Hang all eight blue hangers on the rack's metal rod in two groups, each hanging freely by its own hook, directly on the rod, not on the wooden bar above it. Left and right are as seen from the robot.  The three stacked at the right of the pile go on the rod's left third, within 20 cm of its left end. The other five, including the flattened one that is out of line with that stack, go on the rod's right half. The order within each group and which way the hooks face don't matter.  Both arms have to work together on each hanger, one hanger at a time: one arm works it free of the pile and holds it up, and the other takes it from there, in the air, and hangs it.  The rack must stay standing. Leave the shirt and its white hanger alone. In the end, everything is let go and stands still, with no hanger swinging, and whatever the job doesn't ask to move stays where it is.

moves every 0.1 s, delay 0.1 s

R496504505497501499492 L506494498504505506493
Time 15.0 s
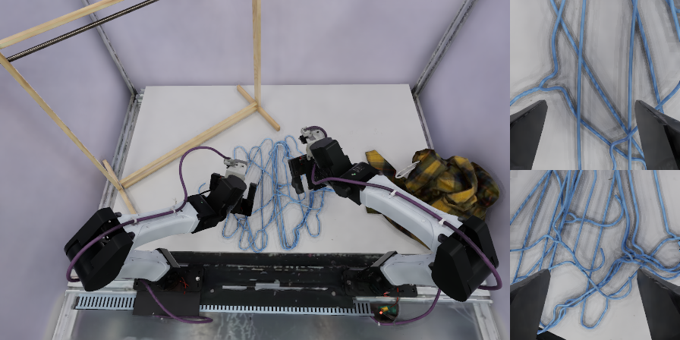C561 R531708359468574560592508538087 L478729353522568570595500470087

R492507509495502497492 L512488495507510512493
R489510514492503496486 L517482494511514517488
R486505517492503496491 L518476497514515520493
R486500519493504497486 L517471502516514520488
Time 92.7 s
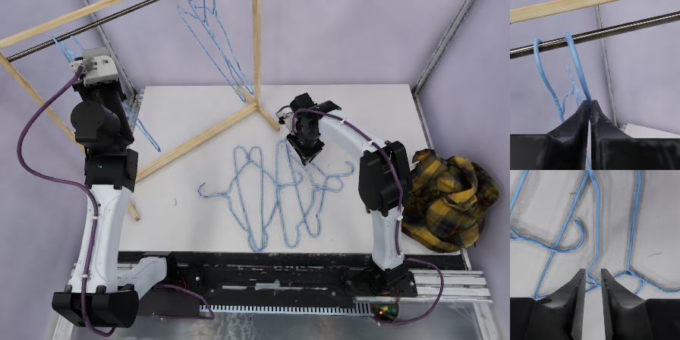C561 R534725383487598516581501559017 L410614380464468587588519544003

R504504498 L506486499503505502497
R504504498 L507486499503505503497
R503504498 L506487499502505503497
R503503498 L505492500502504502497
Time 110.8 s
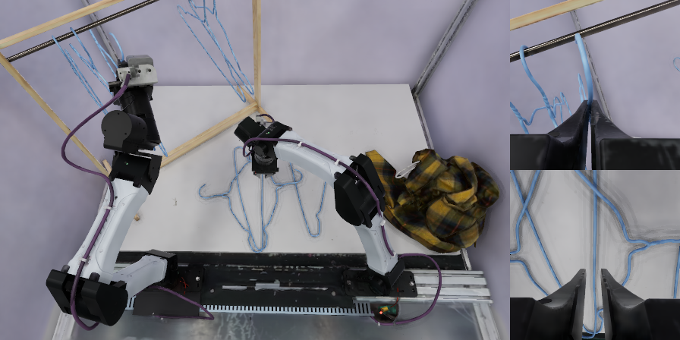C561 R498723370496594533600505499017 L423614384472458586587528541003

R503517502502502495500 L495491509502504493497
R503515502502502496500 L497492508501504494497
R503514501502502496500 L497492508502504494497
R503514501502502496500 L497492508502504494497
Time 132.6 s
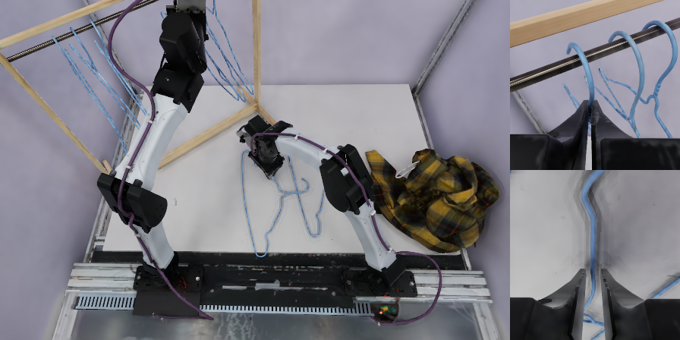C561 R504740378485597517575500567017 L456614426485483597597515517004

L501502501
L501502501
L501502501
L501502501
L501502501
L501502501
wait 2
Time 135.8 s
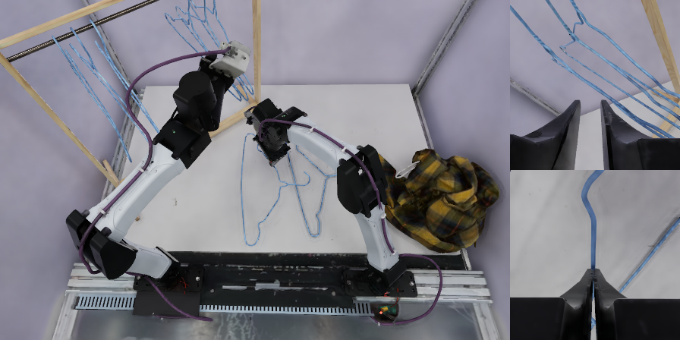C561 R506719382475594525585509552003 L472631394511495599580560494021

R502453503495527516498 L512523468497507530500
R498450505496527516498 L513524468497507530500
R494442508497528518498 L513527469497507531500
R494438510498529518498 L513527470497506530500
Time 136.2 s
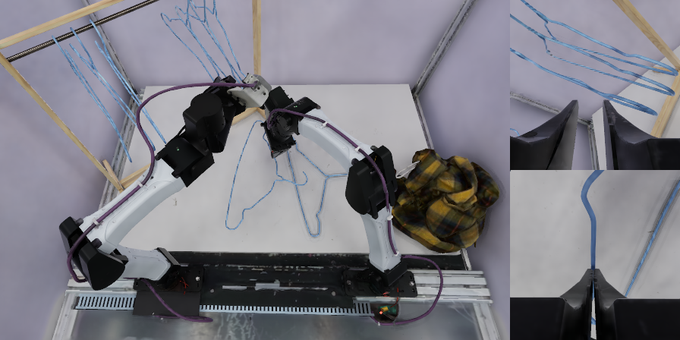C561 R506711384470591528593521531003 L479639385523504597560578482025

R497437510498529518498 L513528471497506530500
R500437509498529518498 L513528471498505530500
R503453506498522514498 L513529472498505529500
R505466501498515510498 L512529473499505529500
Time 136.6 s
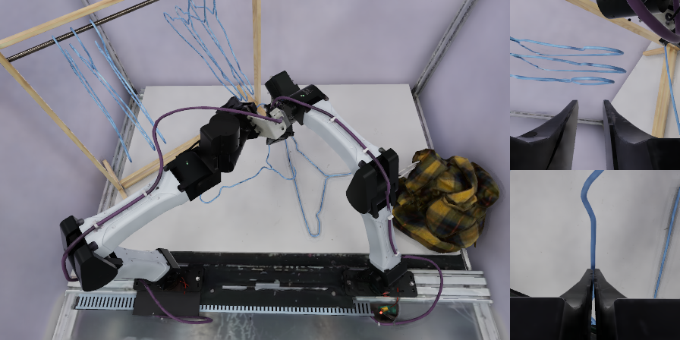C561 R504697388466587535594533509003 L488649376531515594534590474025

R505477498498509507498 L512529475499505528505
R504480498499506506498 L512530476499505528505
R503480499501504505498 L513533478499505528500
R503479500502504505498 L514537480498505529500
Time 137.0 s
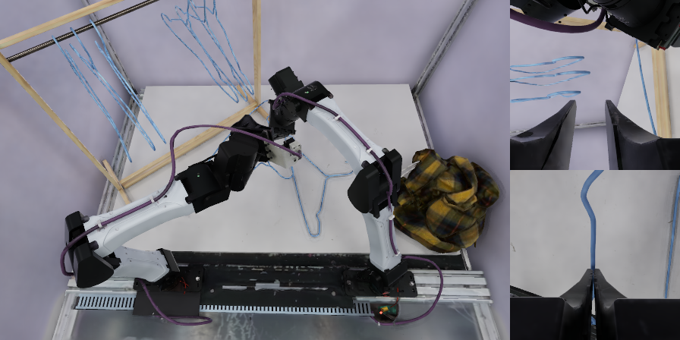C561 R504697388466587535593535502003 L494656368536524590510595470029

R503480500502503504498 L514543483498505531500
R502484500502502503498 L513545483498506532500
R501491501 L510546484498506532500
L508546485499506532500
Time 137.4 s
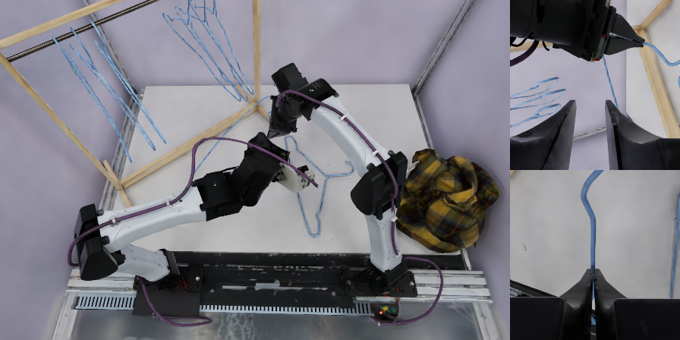C561 R505691388464585538592539501003 L501667363537535586486594468029

R500505500 L505546488499506532500
R500506500 L502547489499507532500
R499506501 L499545491500507531505
R499505501 L498543492500507529505
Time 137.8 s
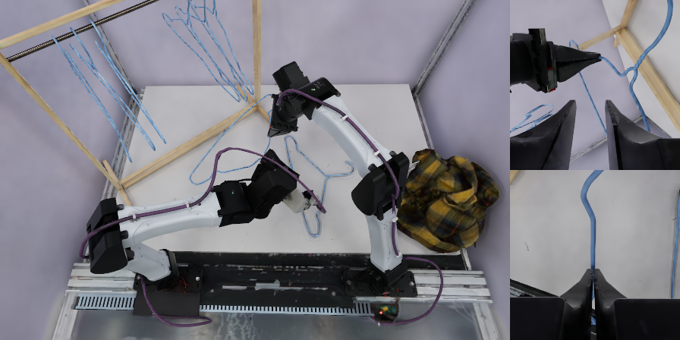C561 R505690388463585538592539501003 L505680358533548581459585467030

R500505501 L497537496501506525500
R500505501 L497531500501505521500
R500505501 L497525507502503516500
R499505501 L498519511502502511500
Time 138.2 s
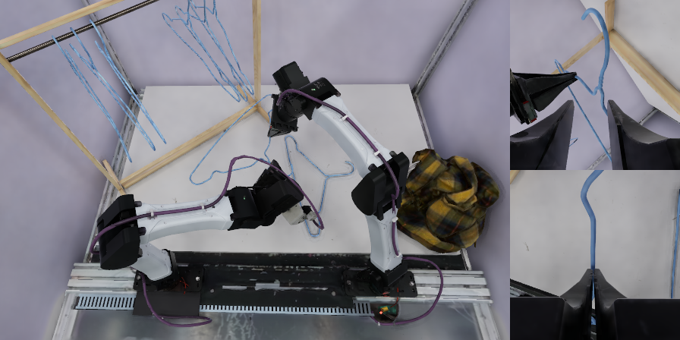C561 R505690388464585538592539500003 L506692357528556578439573470033

R500505501 L499515512502501508500
R500505501 L498512514502500505500
R500505501 L498509513502500503500
R500504501 L499508512502500502500
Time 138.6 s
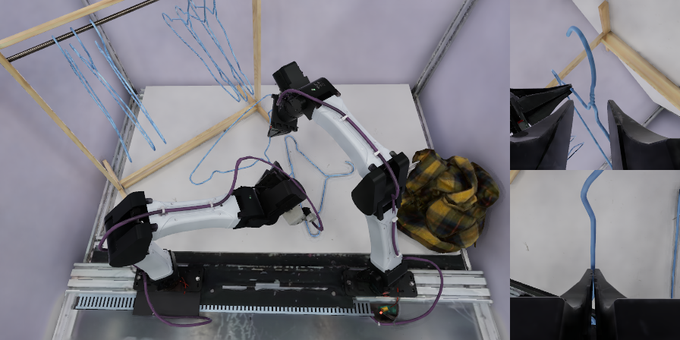C561 R505690388464585538592539500003 L507695359526557578435570470033

R499504501 L499508511502500502500
R500504501 L499508511502500502500
R500503501 L498509511502500503500
L497507509502500503500
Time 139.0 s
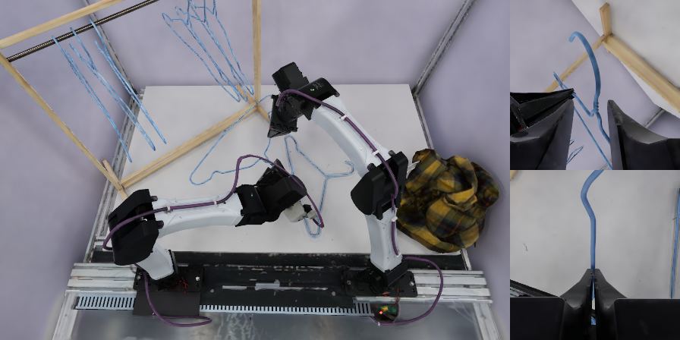C561 R505691388464586537592539500003 L508697362526557578435570471033

L496505506502500503500
L495504504502500503500
L495504503
L494504503
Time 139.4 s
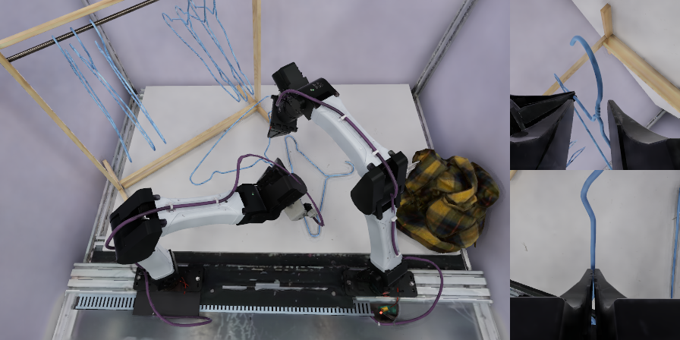C561 R505691388464586537592539500003 L509697363526556578435570471033

L494504503
L495503503
L496500503
L498498502
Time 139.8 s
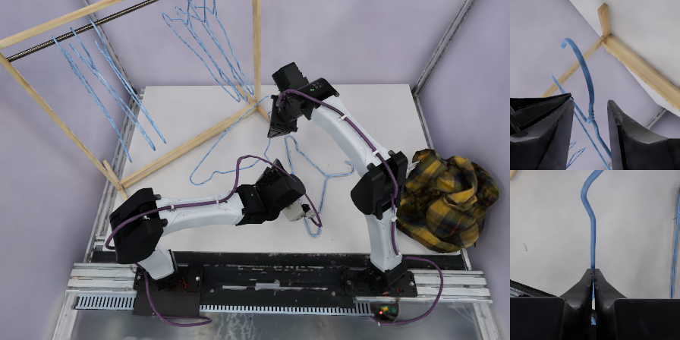C561 R505691388464586537592539500003 L508699363525557578433569472033

L498498501
L498499501
L498499501
L498499500
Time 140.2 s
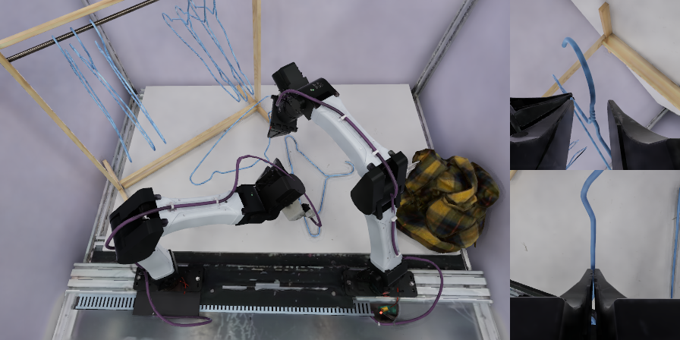C561 R505691388464586537592539500003 L508699364525556579433569472034

hold
hold
hold
hold
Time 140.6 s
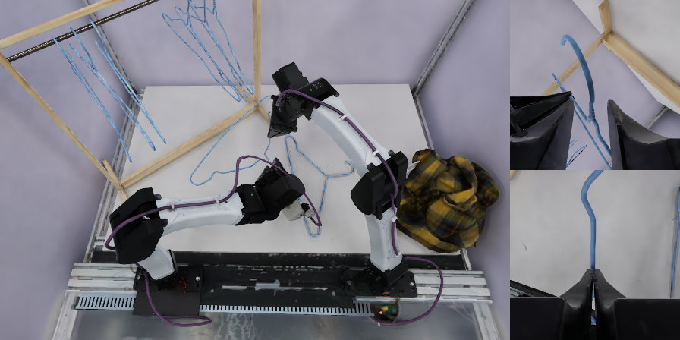C561 R505691388464586537592539500003 L507698364525556579433569472034

hold
L499499499499500499479
L499499498499500499479
L499499498500500499471
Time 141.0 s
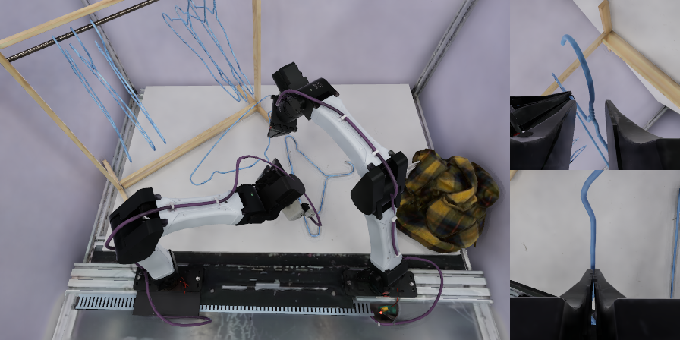C561 R505691388464585537592539500003 L507698364525556579433569472014

L499499498500500499486
L499499499500500499493
L500498499
R500500500500500500515 L500498499
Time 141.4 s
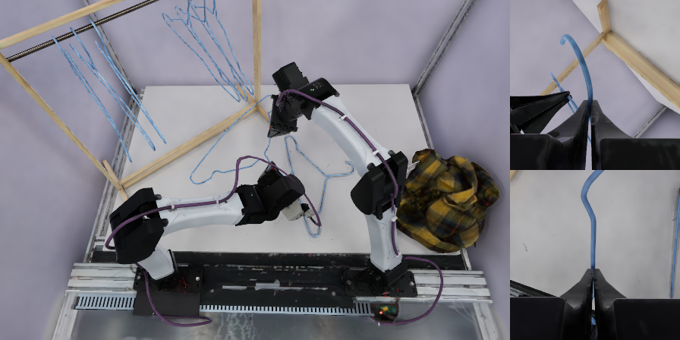C561 R505691388464585537592539500003 L507699364524556579433569472003

R500500499500500500515 L500498499
R500500499500500500513 L500498499
L501496499
L501496499
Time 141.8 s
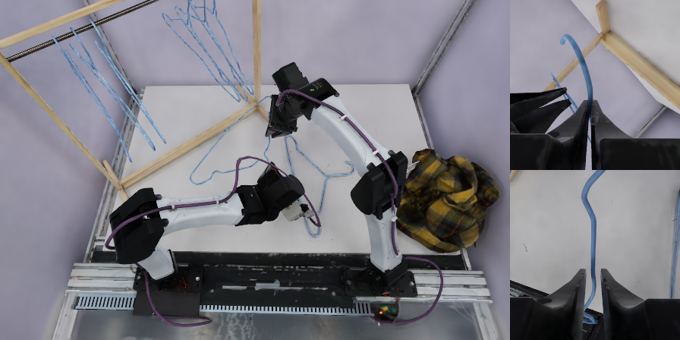C561 R505691388464585537592539501017 L506699364524556579433569472003

L501496499
L501496499
R502495498 L501498499
R503492497
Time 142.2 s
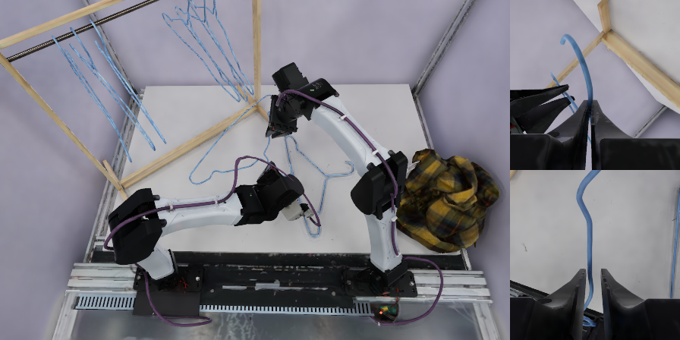C561 R505692388464585537592539500017 L506698364525555580434570472003

R509480491
R514467485
R523468486500497499500 L489494502500498493497
R531469490501494498500 L475488505502496486497
R535478493501492496500 L463481508503493478497
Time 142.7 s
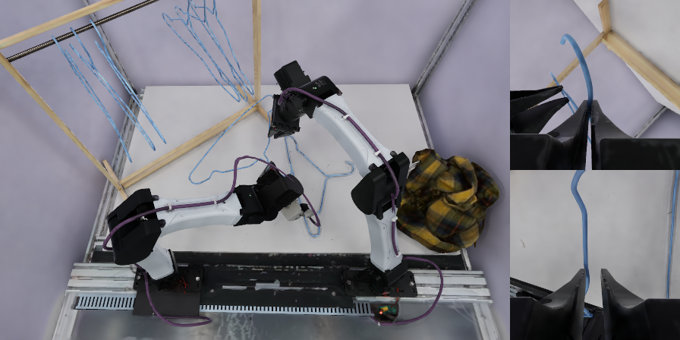C561 R509688386465587536593537501017 L504698363526555579435571472003

R534487494500490495500 L459475512505491473497
R527496493499488494500 L465471514506490470497
R521500492499487494500 L470473513506491469497
R514505493499486494500 L471475512505492469497
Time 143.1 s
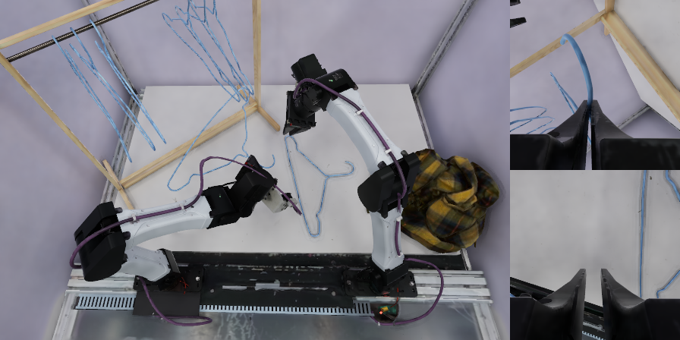C561 R519689387468589533595532506017 L490690366530544584458585470003

R512511494499486494500 L471474512506493469497
R511516496498487493500 L471472511506493469497
R511522496496487492500 L472470511507493469497
R513524497495488492500 L473469511507494469497
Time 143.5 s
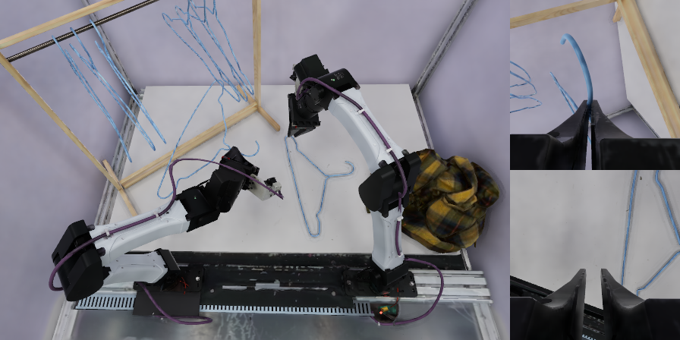C561 R521690387469590531595527518017 L479682369532531589485595472003

R515528498494488491500 L473469512507495469497
R518529497493488491500 L475467514508495470497
R519527496493488491500 L478465515508496470497
R518527495493489491500 L484463518509497472497
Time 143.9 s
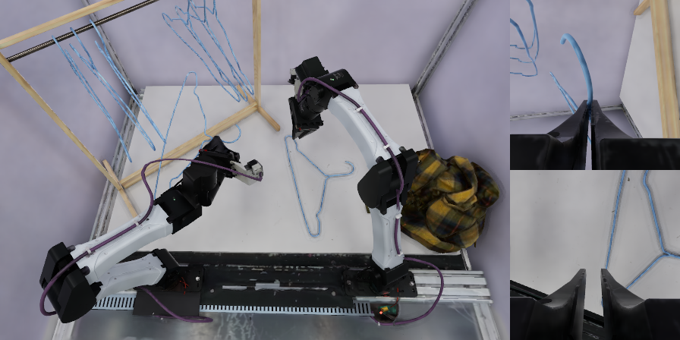C561 R526696388472592526594521527017 L468672373530516594514597479003

R517526495493489491500 L488461520509498473497
R516528494494489492500 L492456523510499473497
R516528495494490492500 L496448525511499473497
R515529495494490492500 L499442528512500473497
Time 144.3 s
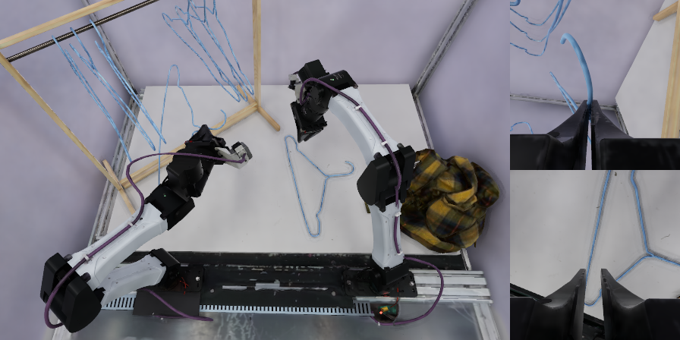C561 R530702387475595520592517535017 L462664378527505596535592486003

R513525499497491493500 L501443530512500474497
R512527500497491493500 L501446531512500475497
R512529500497491493500 L501447531512500476497
R512528501498491493500 L501447531512500476497
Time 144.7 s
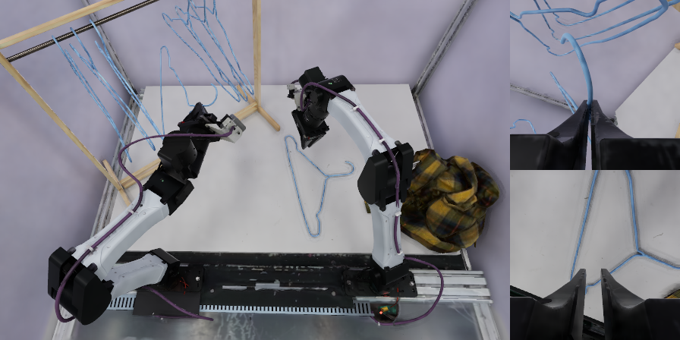C561 R533707387478596516590514541017 L461652386524493597552585493003

R513528502498491493500 L499446530512499475497
R514528502498491493500 L497446530512499475497
R515527502498491493500 L496448531512499475497
R516528501498491493500 L493450531512499475497
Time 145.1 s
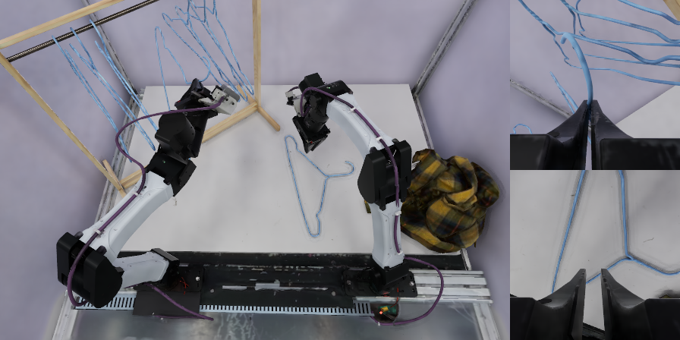C561 R536714387482597514587509549017 L460637395517480596570571502003

R517528501498491493500 L492452532512498474497
R516528501498491493500 L492455531512498475497
R515526501498491493500 L492458529512498476497
R512522501498492494500 L492466523510499480497
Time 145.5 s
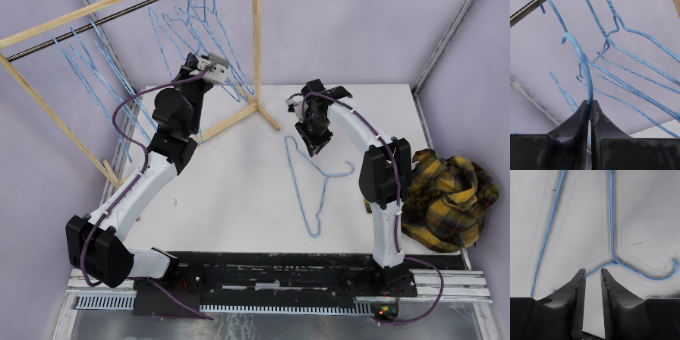C561 R540719387485598512583506555017 L459627403511470595582557509003

R510520500498493495500 L492471520509499483497
R508518499498495495500 L493475517508499486497
R508517498498496495500 L494477516508499487497
R507515498498496496500 L495481515506499489497
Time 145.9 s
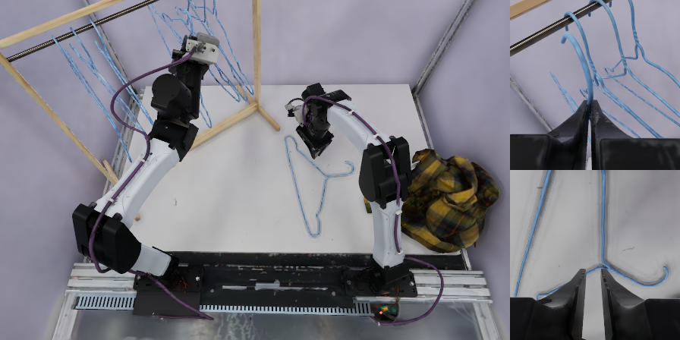C561 R542724388488598512580503560017 L457619408504463593590543513003

R507514498497497496500 L495485514505499490497
R506513498497497497500 L495485513505499491497
R506512498497498497500 L496488512505499493497
R506512497497498497500 L496489512504499494497
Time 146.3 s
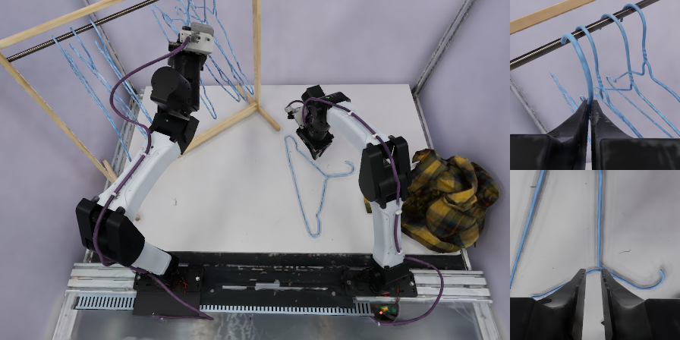C561 R543725389488599513578501562017 L456615410501460592592536515003

R506513496497498496500 L496490512504499494497
R505513496496498496500 L496489512504499494497
R505511496496499497500 L496491510504499495497
R504509496496499497500 L498494509503499496497
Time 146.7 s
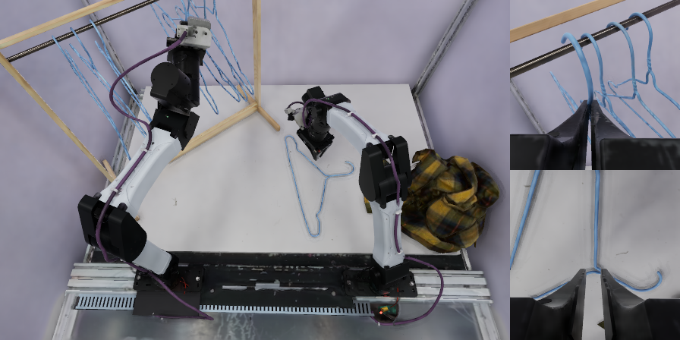C561 R544727388489599512578501563017 L456613412499459591593533516003

R504508496497499498500 L498496508503499497497
R503507496497499498500 L498496507503499497497
R504507496497500498500 L499495507503500497497
R503507496497500498500 L499495507503500497497
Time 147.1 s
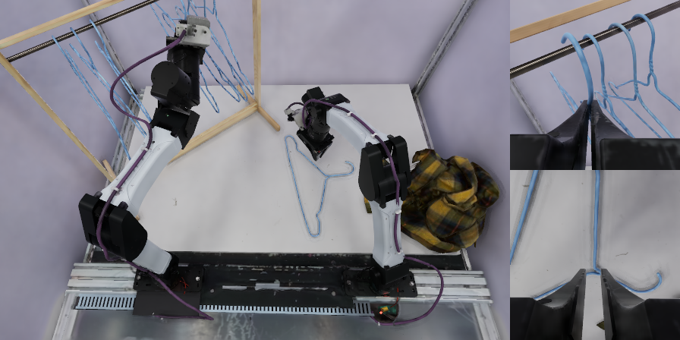C561 R544727389490599512577500564017 L455613412498459591593532516003

R503505496497500498500 L499497506502500498497
R502503496 L499498504
R502500497 L499498501
R501498497 L499497499
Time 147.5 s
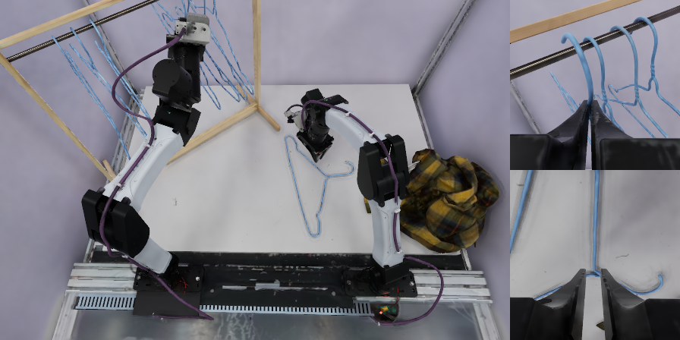C561 R544729388491599510577501564017 L455613414497457590594530517003

R500498498 L500498499
hold
hold
hold
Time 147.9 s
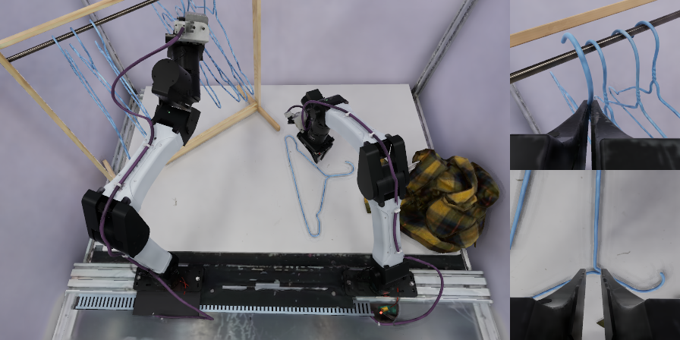C561 R545729387492599509577501564017 L455612414497457590594529517003

R500498502
R500498502
R499498502
R499498502
R499498502
R499498502 L496501504
R499498502 L493502508500499499497
R499498502 L491502510
L493503512
L495504512
